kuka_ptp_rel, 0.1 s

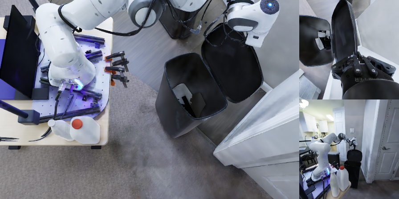R joints 22 65 -28 -57 36 125 59, 816 118 97, 16 10 -98, 89 41 19, 10. Camera 336 -501 1206, 0 30 -96, 100 -1 0

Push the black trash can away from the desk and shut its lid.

PTP_REL {A1 -0.11, A2 0.14, A3 0.08, A4 0.13, A5 0.05, A6 -0.12, A7 -0.13}
GRIP(0.0)
